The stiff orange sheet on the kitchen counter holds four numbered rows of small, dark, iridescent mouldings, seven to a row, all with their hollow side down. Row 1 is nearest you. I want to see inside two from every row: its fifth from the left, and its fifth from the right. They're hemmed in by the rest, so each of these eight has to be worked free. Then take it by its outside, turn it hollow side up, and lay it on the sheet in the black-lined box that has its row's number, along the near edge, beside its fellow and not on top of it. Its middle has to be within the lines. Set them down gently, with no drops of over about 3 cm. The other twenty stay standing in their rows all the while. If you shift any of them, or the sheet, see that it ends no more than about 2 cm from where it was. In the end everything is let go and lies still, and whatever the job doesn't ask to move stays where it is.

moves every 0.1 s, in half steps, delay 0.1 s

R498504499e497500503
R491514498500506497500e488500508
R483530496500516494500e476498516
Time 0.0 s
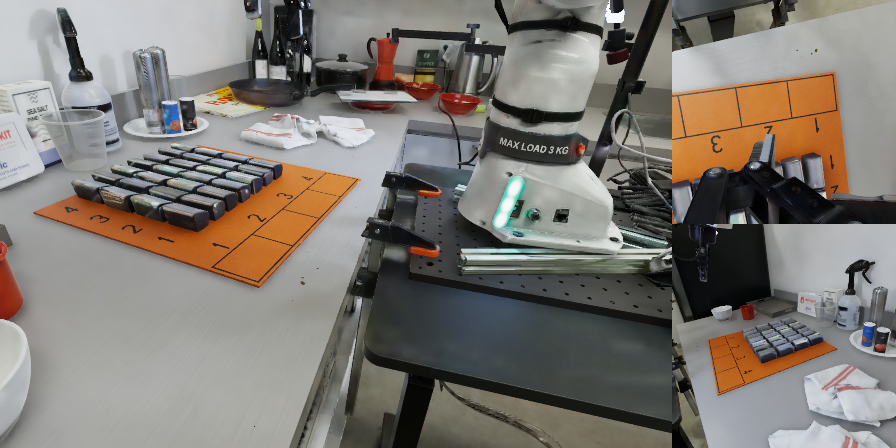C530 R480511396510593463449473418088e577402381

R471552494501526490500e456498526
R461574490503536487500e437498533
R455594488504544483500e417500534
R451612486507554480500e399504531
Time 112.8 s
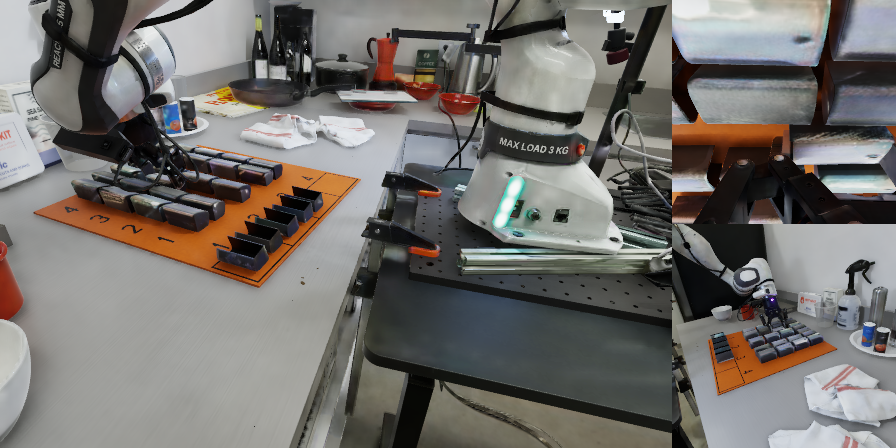C530 R421582423514592536408498539065e499463343

R503496497
hold
hold
hold
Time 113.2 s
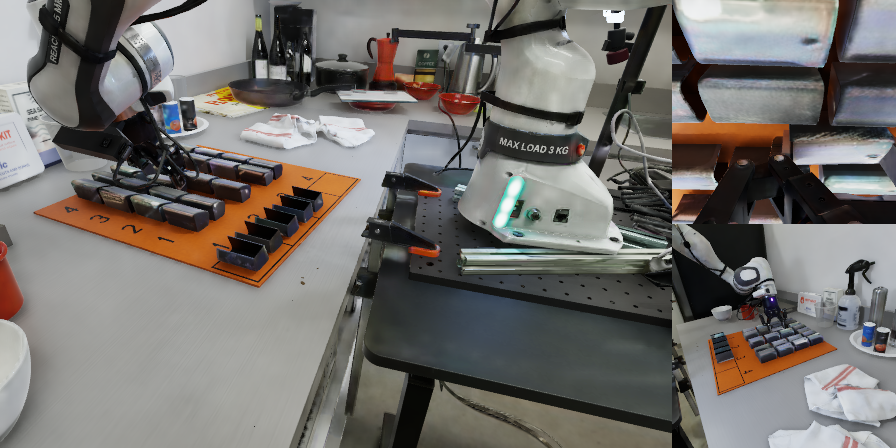C530 R422582422515593535408500540064e499463344

hold
hold
R497490495
R495478490
R495450488496500502490
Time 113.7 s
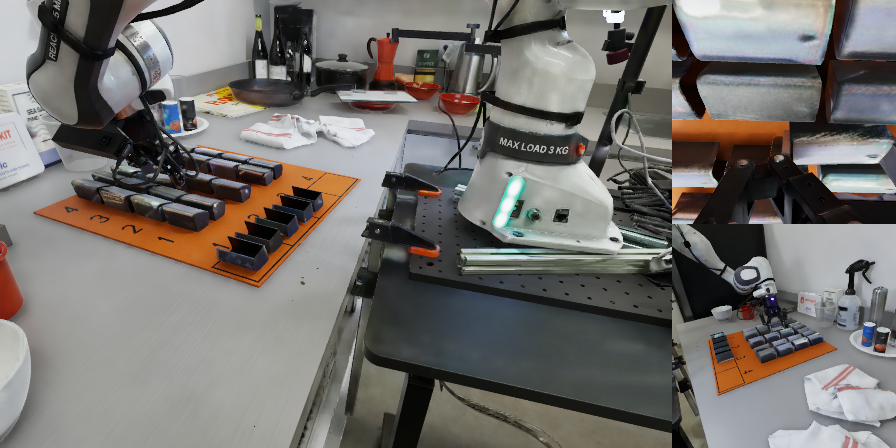C530 R421581422515593534408500539064e499462344

R498426485490500505490
R517416486477500509490
R542416489464500514490
R576440492457500516490
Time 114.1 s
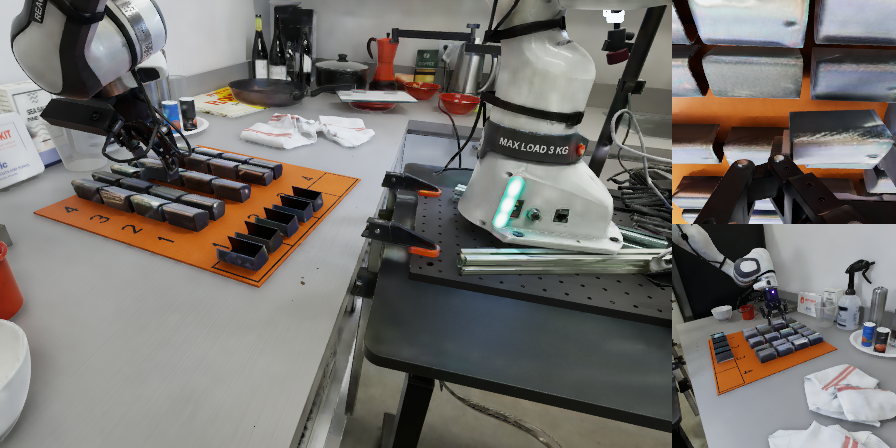C530 R419572422512595530408500538064e501456346

R597462492452502519490
R590482491460502518490
R593496488462502520490
R594502486463502521490
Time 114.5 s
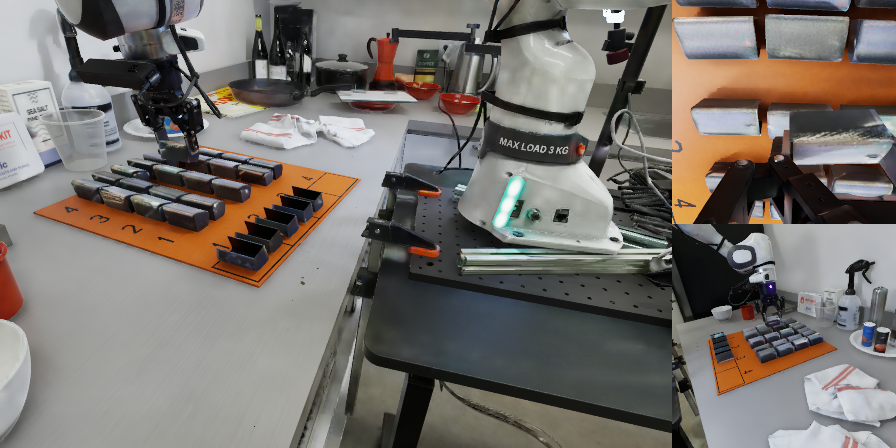C530 R431565424507599510408503538064e506440353

R586504487468502522490
R589502492468502522490
R592500495465502522490
R583498496469504521490
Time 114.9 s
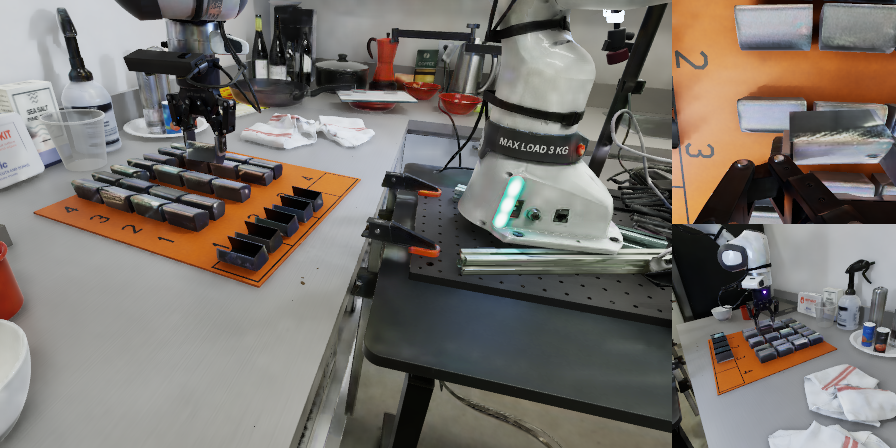C530 R443566424500600492407503537064e511429363

R588498497469504521490
R590496497467504519490
R584498491470504516490
R589498492467506516490
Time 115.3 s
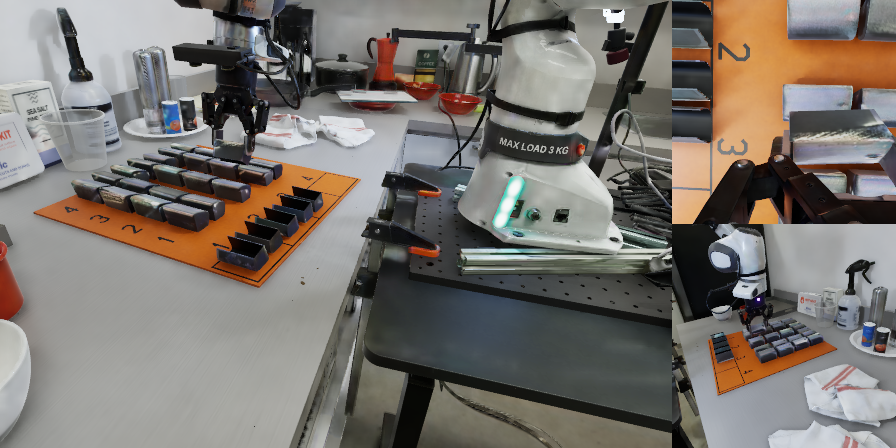C530 R455565426492597476407502536064e516422374

R593500493466506518490
R585502494468506515490
R588502497466506515490
R589504495464506517490
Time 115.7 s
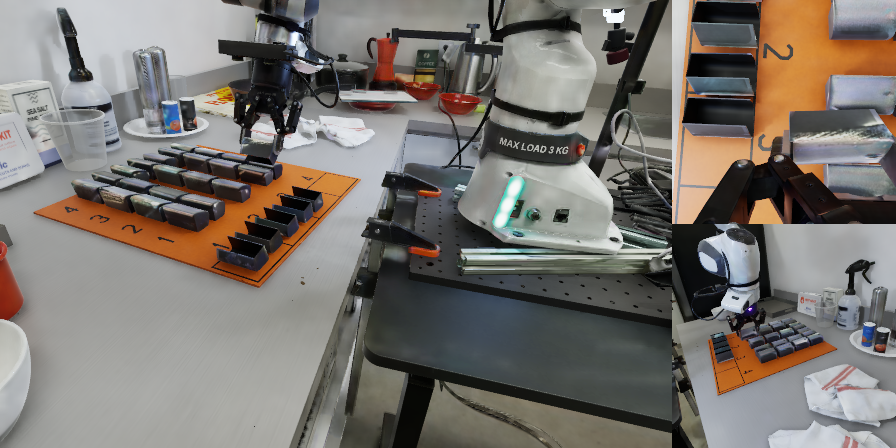C530 R468564426485590459407501536064e520418384

R572506494471506515490
R572510496468506515490
R573514495464506514490
R572534496458506514490
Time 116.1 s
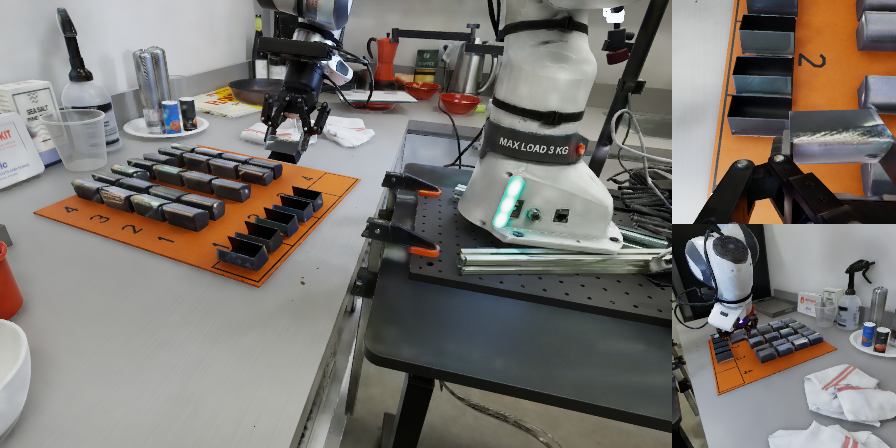C530 R479563426478579443407499536064e522418393

R572558502456506514490
R561580506455506512490
R552598508455504512490
R536602507464502505490
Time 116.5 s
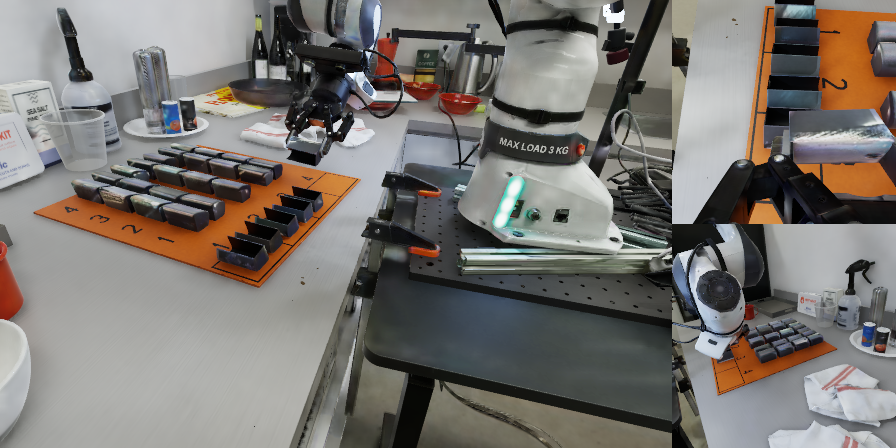C530 R489564426468561427407496537064e518425405

R524602505472500502490
R511592502484500497490
R504578498492500493490
R501562498497500492490
